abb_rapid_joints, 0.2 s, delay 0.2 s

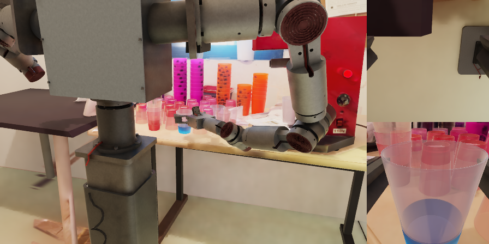R joints 115 -76 -137 -70 67 -11 -35, 435 -18 110, 70 71 -10, 71 -70 1, 71. L joints 36 47 -64 -114 -80 130 -69, 308 471 184, -3 1 -100, 0 -100 -1, 82. Camera -682 -428 456, 89 33 -30, 34 -94 -1
T_ROB_R: MoveAbsJ [114.7,-75.6,-137.4,-69.6,67.0,-11.3,-35.5], vmax, fine, tool0;
T_ROB_R: g_MoveTo 70.8;
T_ROB_L: MoveAbsJ [36.0,47.3,-64.4,-113.7,-80.5,130.4,-69.4], vmax, fine, tool0;
T_ROB_L: g_MoveTo 82.0;

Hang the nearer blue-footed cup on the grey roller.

T_ROB_R: MoveAbsJ [111.7,-75.5,-133.2,-73.3,67.4,-8.2,-38.7], vmax, fine, tool0;
T_ROB_R: g_MoveTo 64.7;
